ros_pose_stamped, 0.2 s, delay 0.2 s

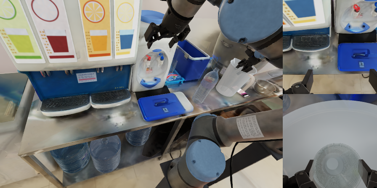R 533 -494 214, 22 38 -90, 86 -50 0, 71. L 371 360 537, 48 1 -88, 0 -100 -1, 87. Camera -79 616 765, 65 -31 -69, -32 -94 12
right_pose: {position: {x: 0.5332, y: -0.4945, z: 0.2143}, orientation: {x: -0.845, y: -0.486, z: -0.195, w: 0.113}}
right_gripper: {position: 0.0706}
left_pose: {position: {x: 0.3714, y: 0.3603, z: 0.5371}, orientation: {x: -0.969, y: 0.001, z: -0.246, w: 0.005}}
left_gripper: {position: 0.0870}

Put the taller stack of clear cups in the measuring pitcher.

right_pose: {position: {x: 0.5334, y: -0.4946, z: 0.2132}, orientation: {x: -0.845, y: -0.485, z: -0.194, w: 0.114}}
right_gripper: {position: 0.0876}
left_gripper: {position: 0.0876}
